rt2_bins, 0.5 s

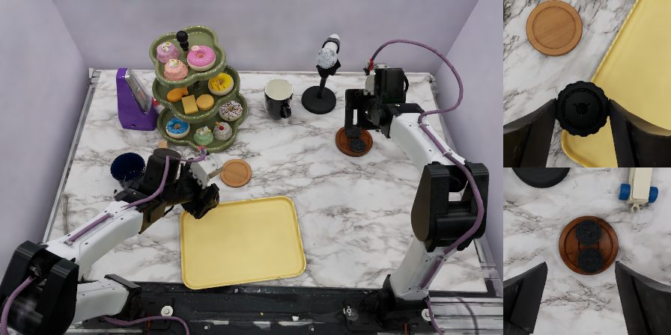R 477 -276 131, 71 4 -71, 5 -100 0, 75. L 271 128 87, 49 -62 -61, -79 -62 0, 56. Camera -165 16 955, 51 0 -86, 1 -100 0

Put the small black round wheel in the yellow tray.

0 128 128 128 128 128 128 33 95 106 123 127 128 105 208
